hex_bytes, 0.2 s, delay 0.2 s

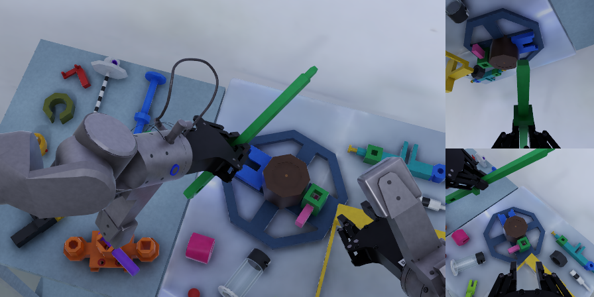R 167 839 279, -32 69 65, 87 -7 50, 27. L 19 835 376, 55 72 43, -62 0 79, 12. Camera 1031, 0 91 41, 100 0 0

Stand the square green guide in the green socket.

8E97597C39548F25F79F27D37327A594F65D9AFFFF
